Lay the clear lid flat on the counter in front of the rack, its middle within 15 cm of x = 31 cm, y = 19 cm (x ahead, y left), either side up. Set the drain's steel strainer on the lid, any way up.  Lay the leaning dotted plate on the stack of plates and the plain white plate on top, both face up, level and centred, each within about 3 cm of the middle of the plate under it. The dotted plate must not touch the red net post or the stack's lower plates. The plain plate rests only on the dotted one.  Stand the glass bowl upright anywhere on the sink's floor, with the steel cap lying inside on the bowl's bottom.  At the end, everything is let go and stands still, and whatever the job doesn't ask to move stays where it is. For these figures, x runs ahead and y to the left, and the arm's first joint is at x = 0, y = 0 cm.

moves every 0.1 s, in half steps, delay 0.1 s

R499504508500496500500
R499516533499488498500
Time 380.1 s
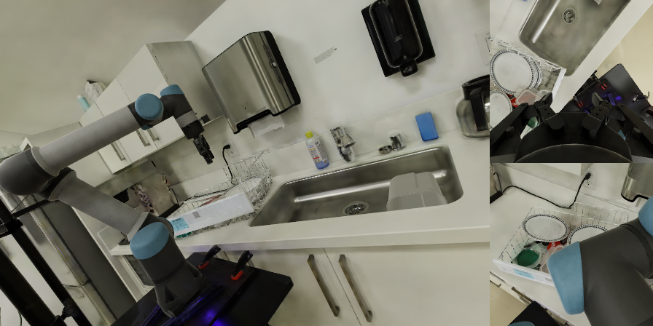C510 R445528484503600503506503400085

R495534570498474494500
R481556616498460491500
R459580661498444489500
R429602700498432486500
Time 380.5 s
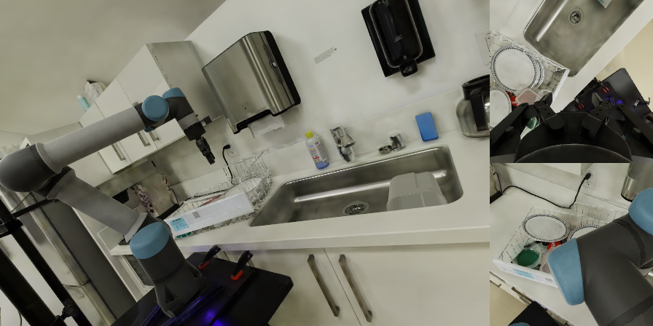C510 R445530489504600503512502401085

R390620726498424483500
R401598680500438487500
R370606680501436486500
R339610672501436486500
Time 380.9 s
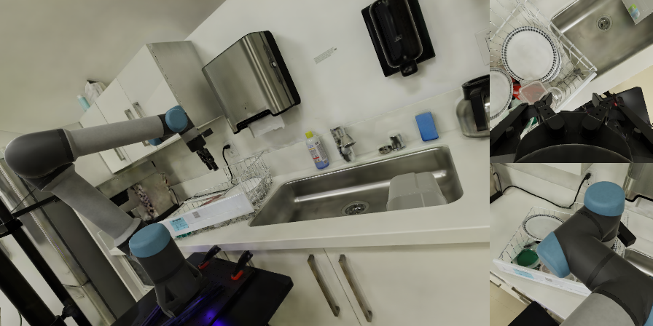C510 R436542516510599505542500409085

R365590631502450490500
R343596627502446490500
R334594611502448490500
R335588596502452490500
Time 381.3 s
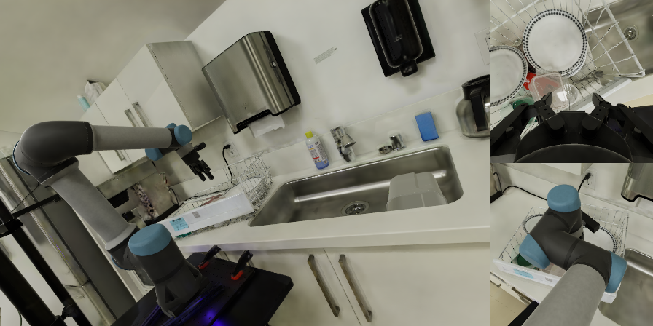C510 R419553534514599509562498421085

R360574573502460493500
R400552546502474496500
R437534525500484497500
R467522510500492497500
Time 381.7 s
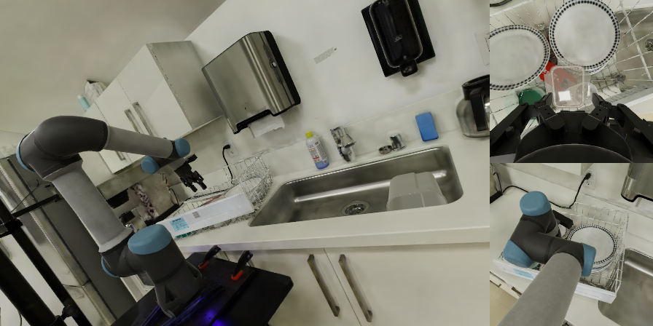C510 R402562544515598513574497433085

R483514502
R490510498
R495508497
R496506495
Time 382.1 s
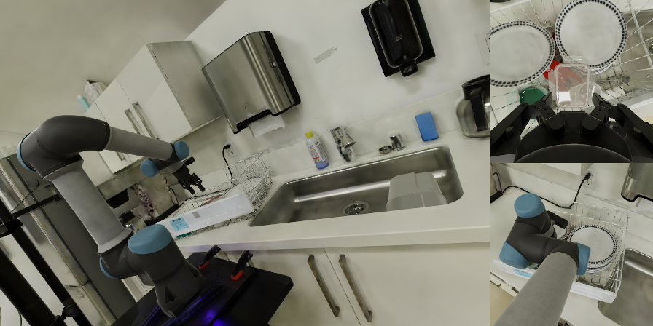C510 R400563545516598513576497435085

R497504497
hold
hold
hold
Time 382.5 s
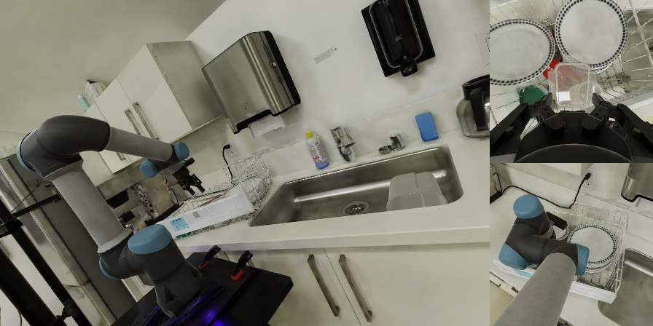C510 R399564545516598513576496435085

hold
R512506514
R539530548
R575560588
R610592622
R624610633
R613604617
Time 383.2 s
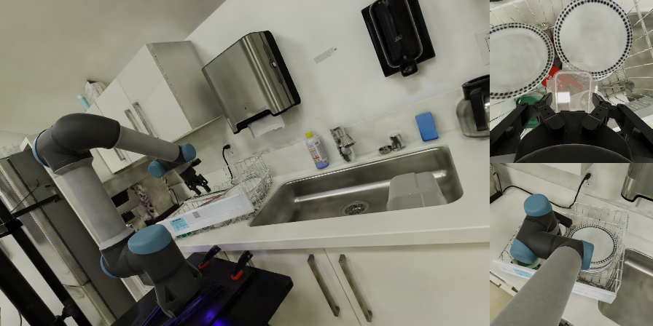C510 R404569551516598512576496435085

R584578583
R554550551
R532526528
R519510516
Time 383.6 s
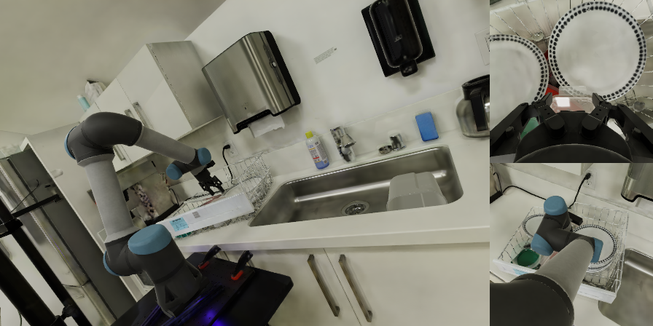C510 R416581564516598512576496435085

R511502509
R508498506
R504498505
R503498503
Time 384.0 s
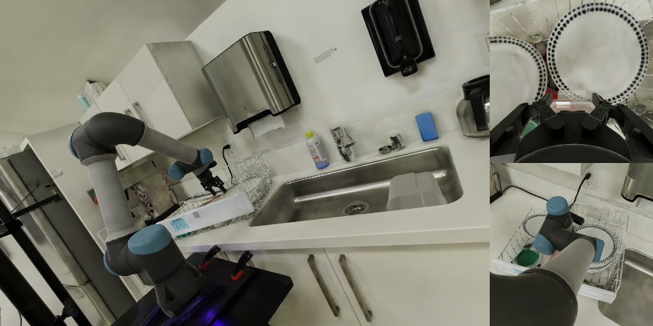C510 R418582565516598513576496435085

hold
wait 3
R497512497
R495536491
R494550490
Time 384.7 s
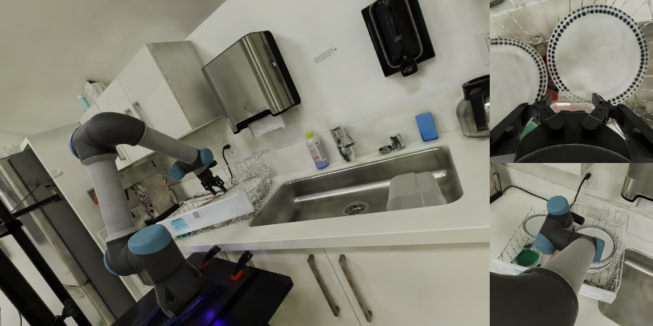C510 R418582566516598513576496435085

R494546490
R495534491
R495522494
R496512495
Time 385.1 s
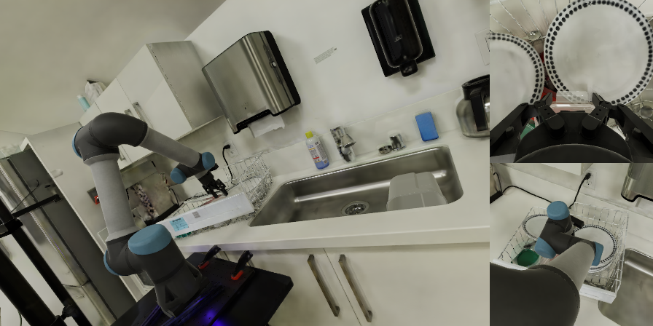C510 R418586565516598513576496435085

R496508495
R497502497
hold
hold
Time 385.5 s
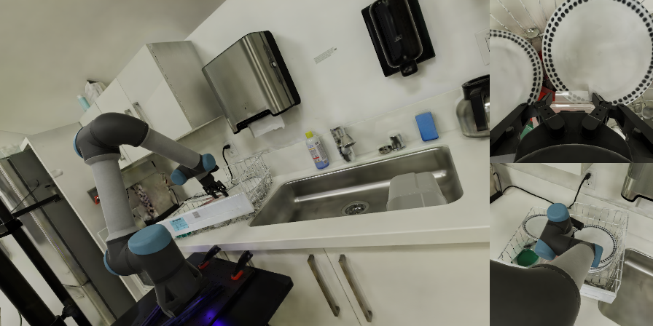C510 R418588564516598513576496435085

hold
hold
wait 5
R500496500502500499460
R500496500502500499460
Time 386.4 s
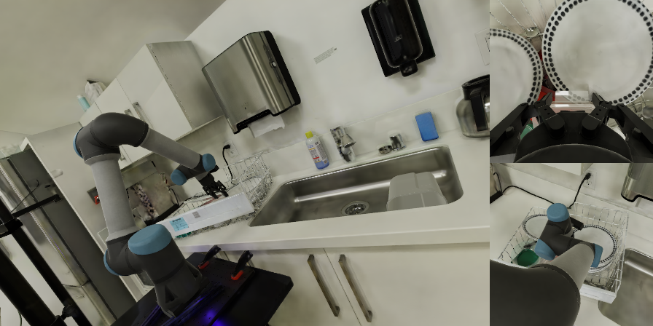C510 R418588564516598513576496435085

R500496500502500499460
hold
R500500500500500500460
R499500498500500500460
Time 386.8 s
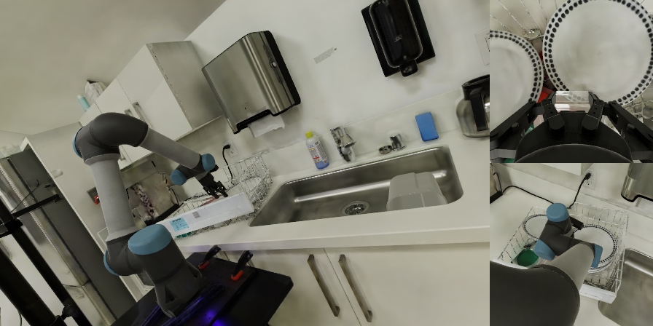C510 R418588564516598514576496435066

R499502498500500500460
R499502498500500500460
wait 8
R505490503
R509480508497500503490
R515472511
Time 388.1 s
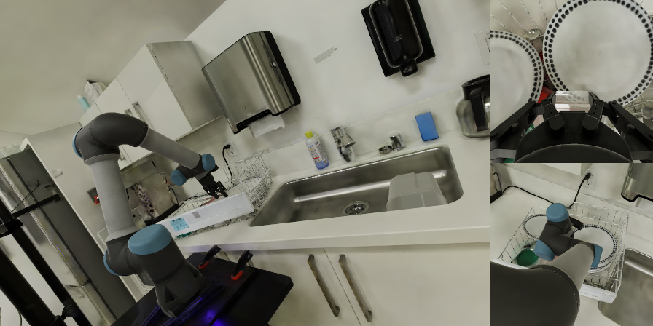C510 R418588564517598514576496435066

R519466513495500504490
R526466512495500504490
R532468510495500504490
R535472507
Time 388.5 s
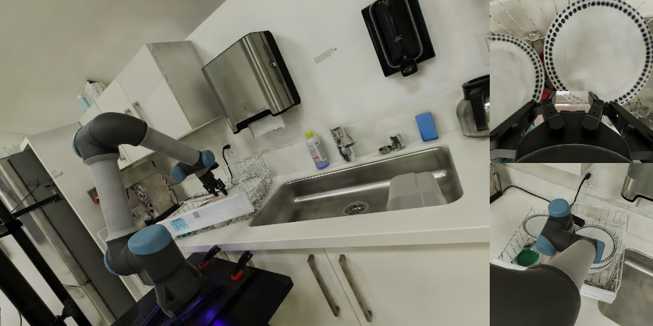C510 R419585565515598512576496435066

R536476506497502505490
R535478504
R534480505
R531482505497502503490
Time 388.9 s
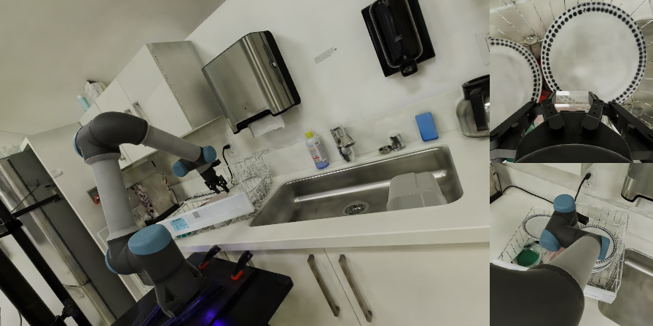C510 R422582565513599509576496435066

R528482505
R522486505
R528482502
R534480503
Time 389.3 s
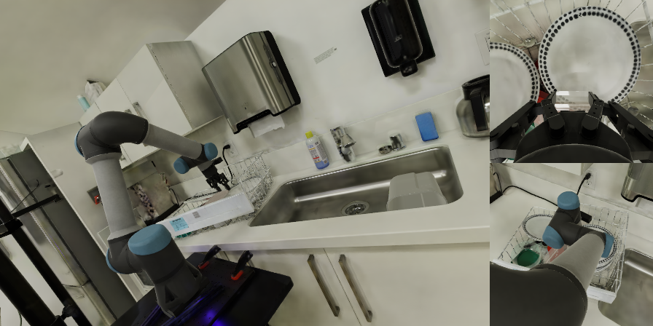C510 R425581565512599508575496435066

R541476502500500503490
R541474502
R533478501
R524484503
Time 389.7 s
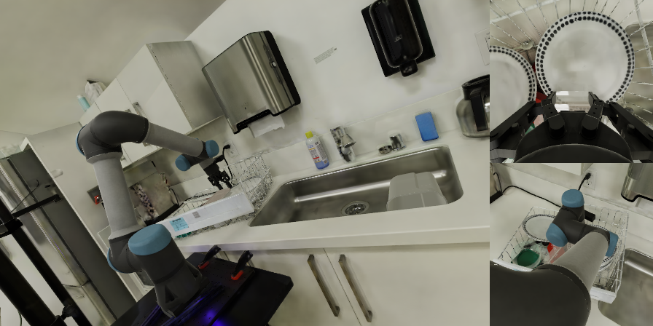C510 R428579565511599507576496435066

R515488503
R511492504
R508492503
R508492503
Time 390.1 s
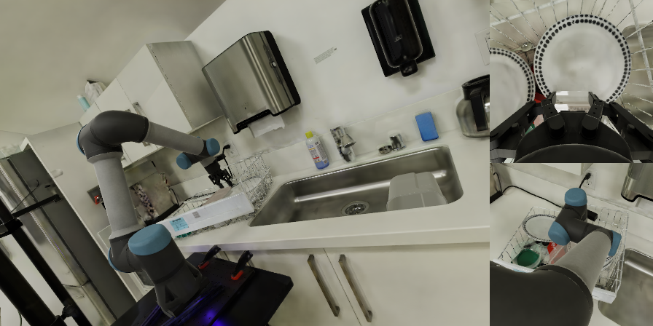C510 R430578565511599507576496435066

R508494503
R505494503
R504498502
hold
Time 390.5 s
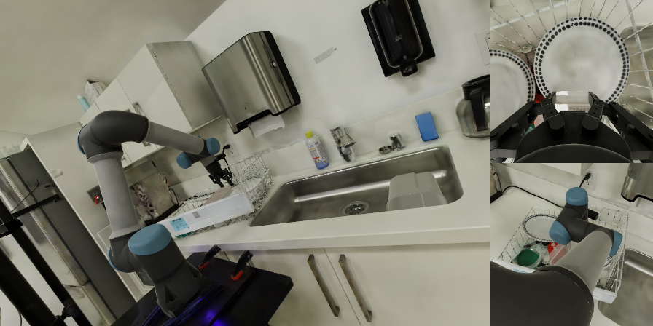C510 R431577565511599507576497435066

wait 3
R509486498502496499490
R535448489504486499490
R570398474509476495490
R597354459513466494490
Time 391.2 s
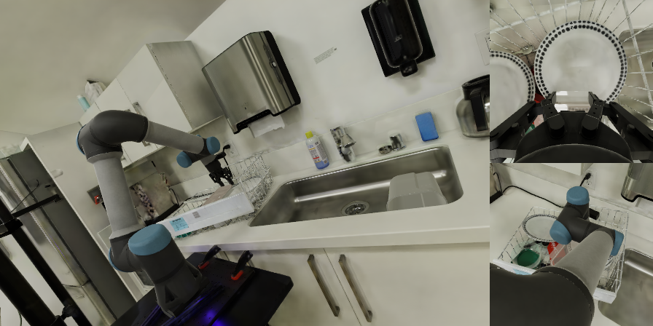C510 R432576565511599508576497435066

R606336449515460493490
R593352449513464491490
R565394463510474494490
R539434475506484495490
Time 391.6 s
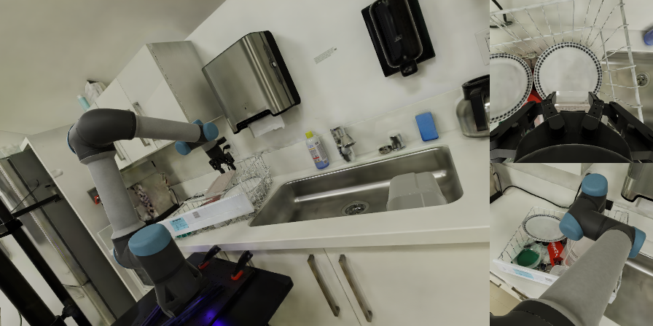C510 R444558560512598516585498448066

R520464486503492497490
R509484492
R505492496
R502496499
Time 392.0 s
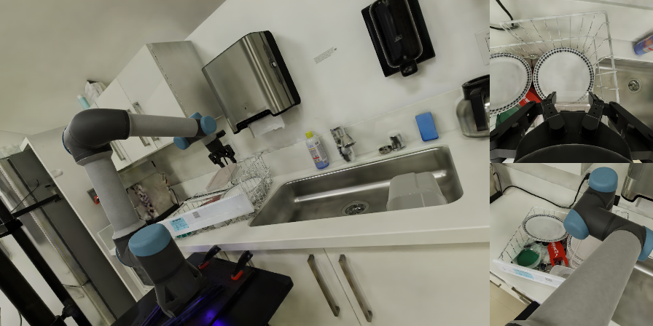C510 R448552558513597519588498452066

hold
hold
hold
R492502499498496501490
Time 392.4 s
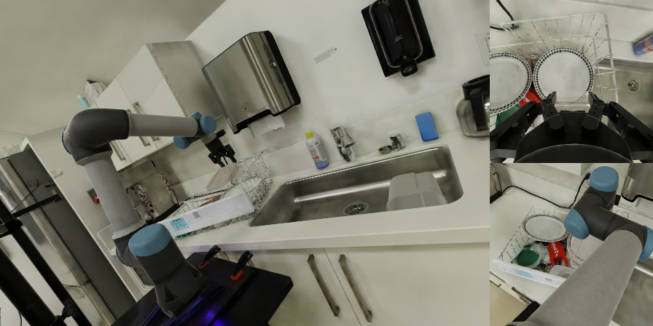C510 R448551558513597519588498452066

R469502495497486500490
R434504491494472500490
R392506482490454498490
R349510471487434498490
R310514457483416496490
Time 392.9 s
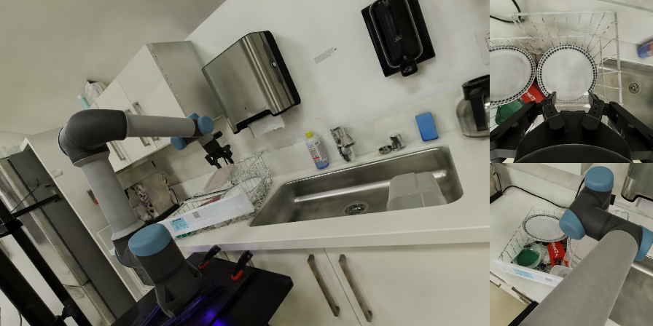C510 R442551557511598518592497461066

R282518439482400494490
R262522419480386496490
R253526399479378494490
R308524414483404496490
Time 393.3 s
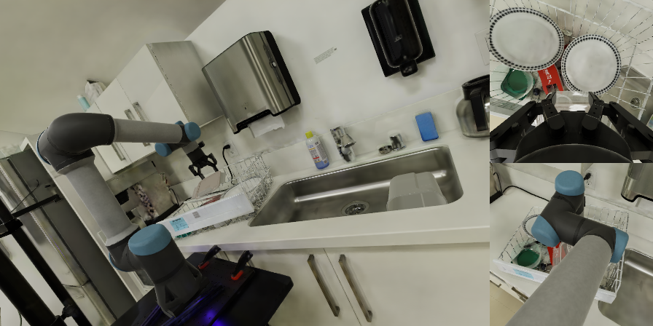C510 R418552551507599515600493499066

R310528402483400496490
R314532388485396497490
R310536370482388497490
R311540356483382499490
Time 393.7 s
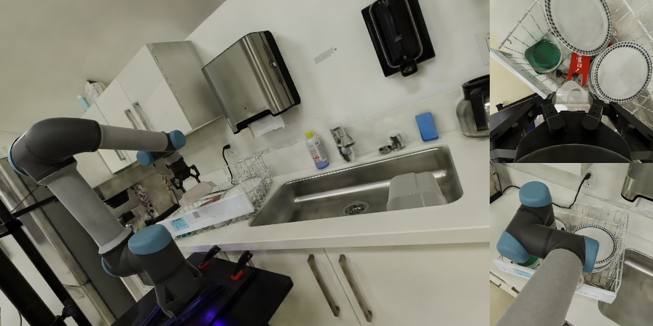C510 R394555539503599510591493542066

R324542350483384499490
R345542353485392497490
R371540365486406499490
R400536386489422499490
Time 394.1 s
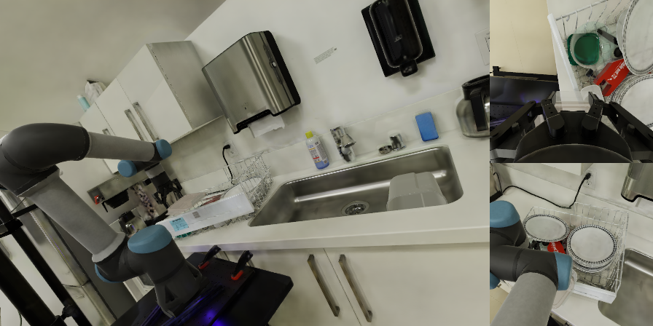C510 R374558525501600505565496576066

R429528414492442499490
R456520443494462500490
R474514464497478500490
R486510480497488500490
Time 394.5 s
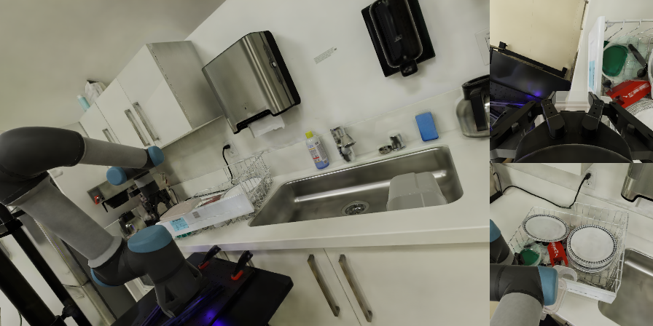C510 R363562512500600501538499592066

R492508488
R496506493
R498506494
R499504496
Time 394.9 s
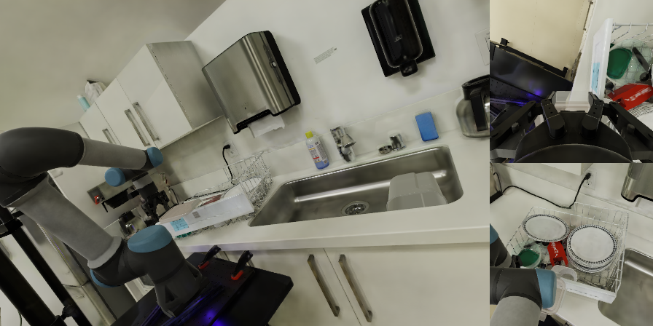C510 R362562510500600500535500594066

R497504497
hold
hold
hold
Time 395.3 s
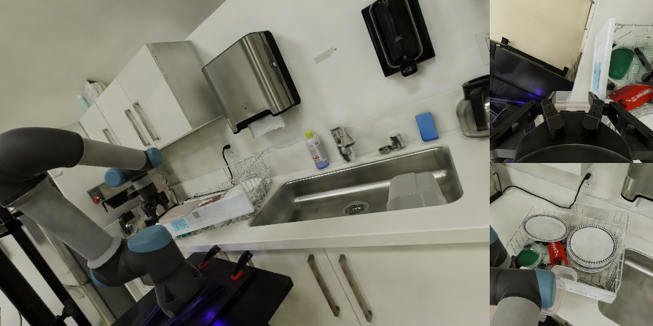C510 R361563510500600500534500594066

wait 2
R500530506
R499584508
R497612505
R498598504
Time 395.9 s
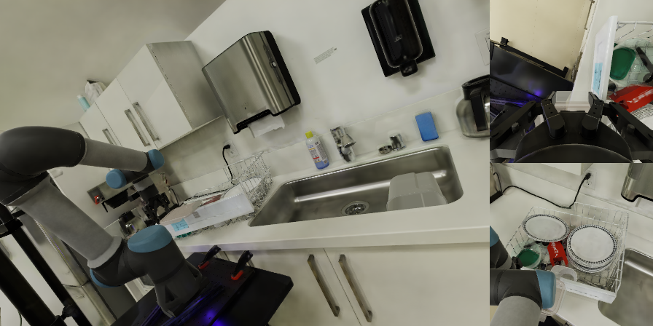C510 R361567510500600500535500594066

R497570500
R497540500
R499520498
R500510500
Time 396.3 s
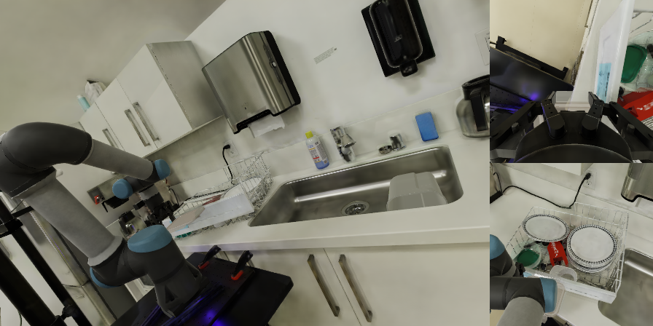C510 R361576511500600500535500594066

R500504500
hold
hold
hold
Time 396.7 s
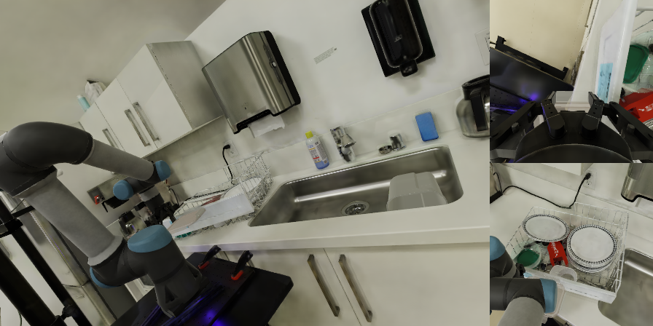C510 R361577511500600500535500594066

R496508493
R493522480
R489530472
R490526477
R493518482
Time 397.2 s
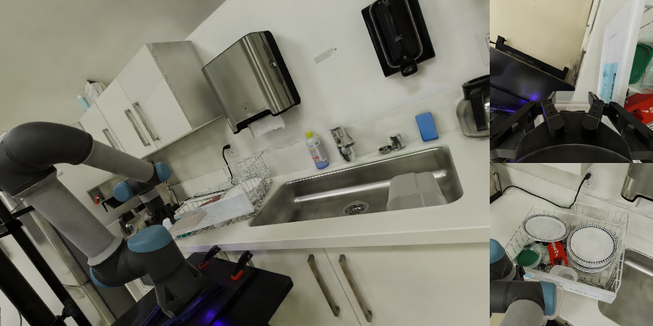C510 R360579509500600500535500594066

R495510491
R498504494
hold
hold
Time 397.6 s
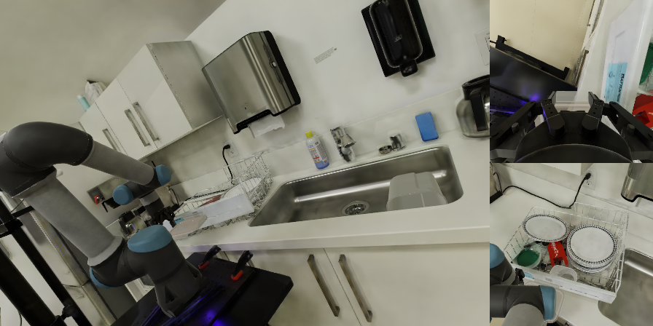C510 R360581507500600499535500594066

hold
R500508503
R501538510
R502576514
R502612514
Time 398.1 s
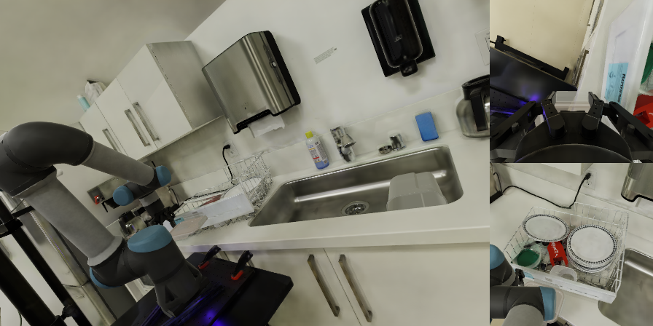C510 R360583507500600500535500594066

R502636509
R503636500
R500614494
R502580493
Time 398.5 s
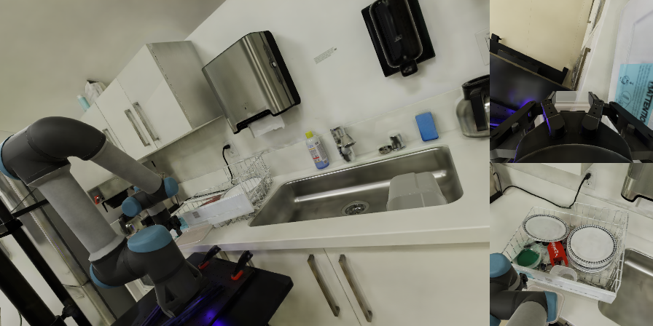C510 R360597509500600500535500594066

R500548494
R502526496
R502514499
R502508499
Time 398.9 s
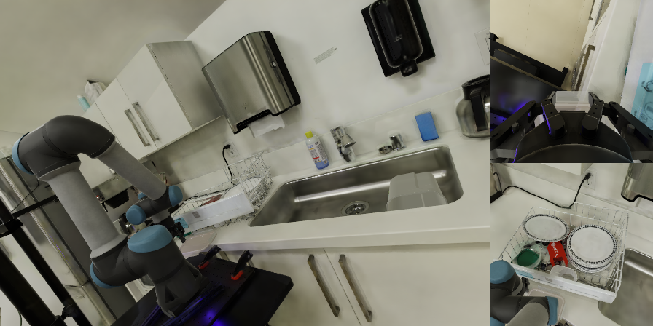C510 R360604508500600500535500594066

R503504500
hold
hold
hold
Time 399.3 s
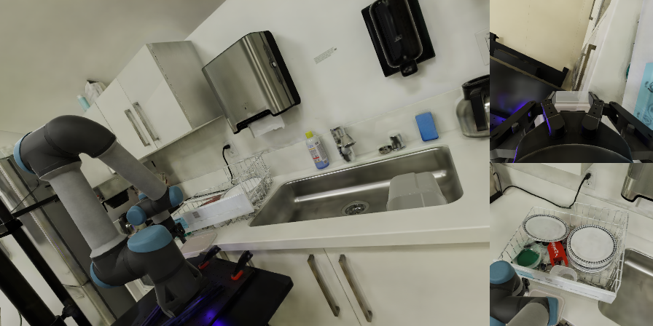C510 R360605508500600500535500594066

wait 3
R504500499
R510500499
R514500498
R516502497
R516502497
R516502497
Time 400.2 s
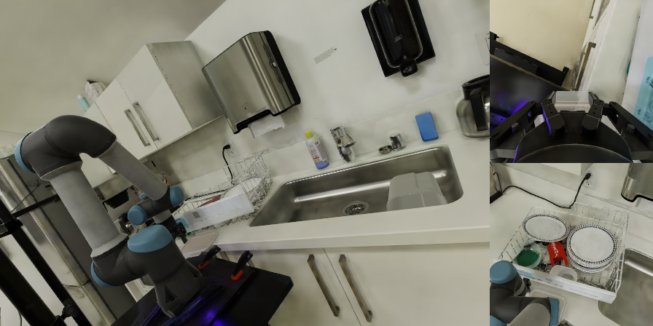C510 R362605508500600499535501594066

R514502498
R514500498
R511500498
R510500499
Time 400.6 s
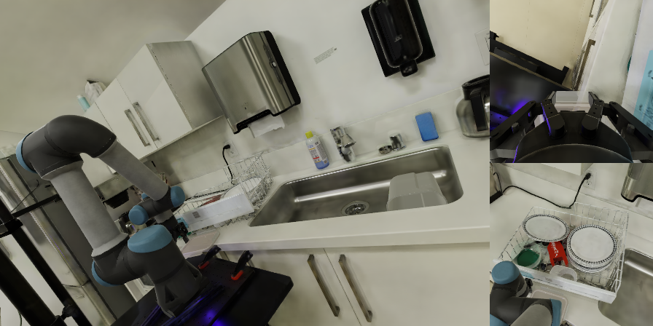C510 R363606507500600499535501594066

R508500501
R508500501
R507500502
R507500502
